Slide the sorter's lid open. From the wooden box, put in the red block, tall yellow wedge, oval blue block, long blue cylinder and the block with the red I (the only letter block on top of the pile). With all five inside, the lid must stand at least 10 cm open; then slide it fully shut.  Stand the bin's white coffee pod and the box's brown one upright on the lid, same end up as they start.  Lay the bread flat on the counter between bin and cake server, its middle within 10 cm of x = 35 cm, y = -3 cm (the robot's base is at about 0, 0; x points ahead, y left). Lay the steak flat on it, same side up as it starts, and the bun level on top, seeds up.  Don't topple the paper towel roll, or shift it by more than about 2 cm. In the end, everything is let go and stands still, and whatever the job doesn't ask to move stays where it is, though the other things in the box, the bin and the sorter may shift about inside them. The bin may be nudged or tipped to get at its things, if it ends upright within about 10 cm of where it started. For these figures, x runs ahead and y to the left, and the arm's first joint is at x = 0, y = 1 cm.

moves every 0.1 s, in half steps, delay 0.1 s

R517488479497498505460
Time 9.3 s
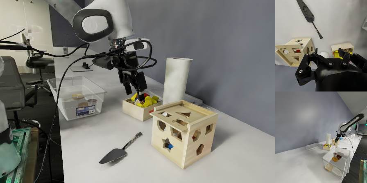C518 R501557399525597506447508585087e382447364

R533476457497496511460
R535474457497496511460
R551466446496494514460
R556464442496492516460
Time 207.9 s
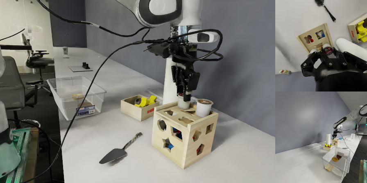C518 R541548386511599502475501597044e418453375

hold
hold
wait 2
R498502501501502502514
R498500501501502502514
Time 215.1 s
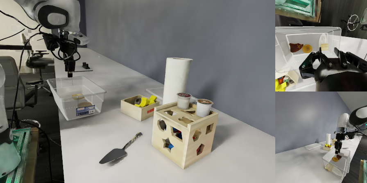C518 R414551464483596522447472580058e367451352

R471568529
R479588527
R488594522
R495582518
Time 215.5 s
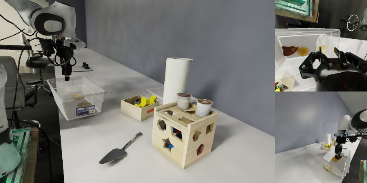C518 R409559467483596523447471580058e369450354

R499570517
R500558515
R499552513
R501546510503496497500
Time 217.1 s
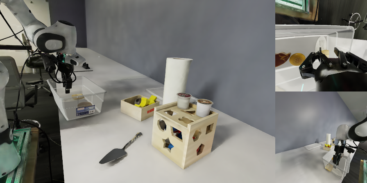C518 R407575471483596523448472581058e378447368

R502508499
R502504499
hold
hold
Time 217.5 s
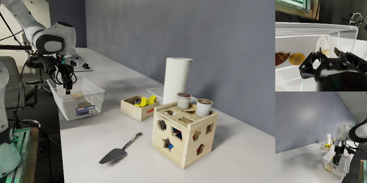C518 R407577471484596523446472579058e379447368

hold
R498502501500500500460
R498504499498500501460
R498508499498498499460
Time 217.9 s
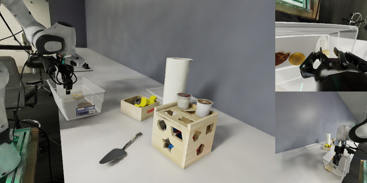C518 R407577471484596523446472579050e379447368

R497510497498498499460
R499512498498498499464
R499512498498498499473
R499518498498498499482
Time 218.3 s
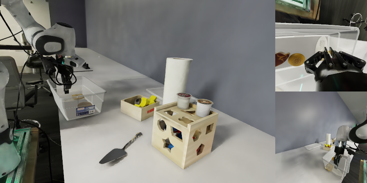C518 R406578471484596523446472579013e379447369

R498524501497498497492
R497530503
R495532504
R495532504
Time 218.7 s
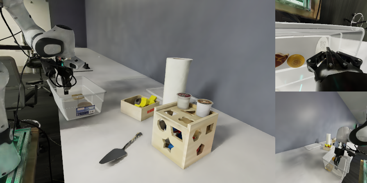C518 R406581471485596522445474579000e380447371

R497524503
R497520505
R497518505
R498518507
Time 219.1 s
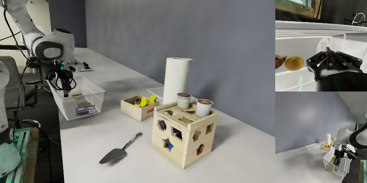C518 R406584471486597521444474579000e382447375

R496520507
R497516505
R497510505
R499504504
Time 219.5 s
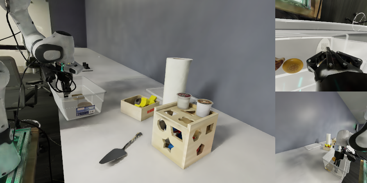C518 R405587471486597521444474579000e384447377

R499502504
R499502504
R499502504
R499502504
R499502504
R499502504
R502504499493500498500
R504506493488500495500
R508506485483500490500
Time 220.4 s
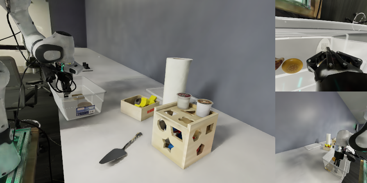C518 R405587471486597521444475579000e384447378

R512506478478502488500
R516506470473504485500
R519506463469504486500
R520506461466506483500
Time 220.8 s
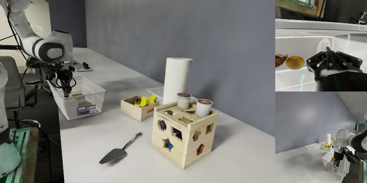C518 R406587471492599515441483579000e384447378

R521506458466506483500
R521506458465506481500
R523504456465506479500
R525504455462506478500
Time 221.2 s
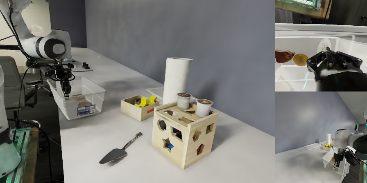C518 R408587467501600500440500580000e383447380

R527504457462506476500
R530504458462506476500
R530504460464508475500
R527506465471508479500
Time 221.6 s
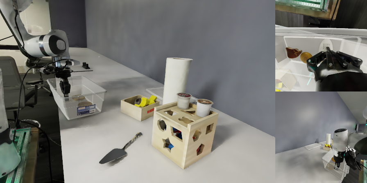C518 R409587463511598485441519578000e384448382

R528506467471508479500
R527506465469508478500
R526506468474508481500
R527508469474508482500
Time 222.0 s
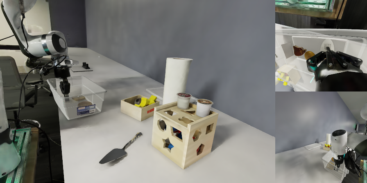C518 R411587461519595474443533575000e387448386

R528508467474506481500
R525508470479506483500
R524508474483506486500
R521508477491508490500
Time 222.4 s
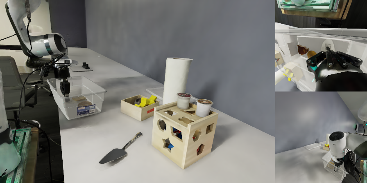C518 R412587460524591465445542572000e390449390

R519508478493506491500
R519508478493506491500
R519508478493506491500
R519508478493506491500
R519508478493506491500
R519498478498508494540
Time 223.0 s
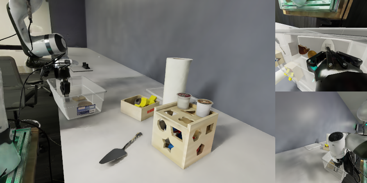C518 R412587459524590464445543572000e391450391

R519488480503508497540
R519472486514510504540
R519460493524510512540
R531462508532510516540
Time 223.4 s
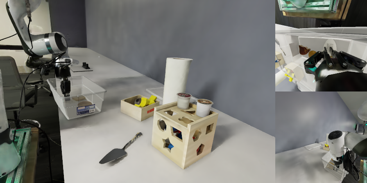C518 R412586460520592466446540574025e390449389

R548464515535510513540
R556472521534508509540
R556480519529508508535
R548484515523506508526
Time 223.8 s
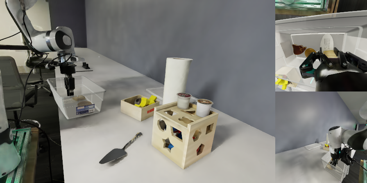C518 R414583466509598480446522581055e387448384

R538486502515506502517
R533488499511504501508
R529490498511504501500
R527490499511504501500
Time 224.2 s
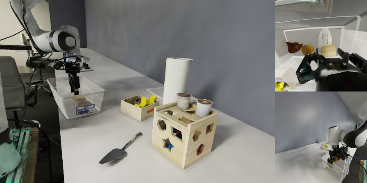C518 R418582470504599490447510584081e387448384

R528492496509504502500
R528492496509504502500
R528494496509504502500
R526494497507504502500
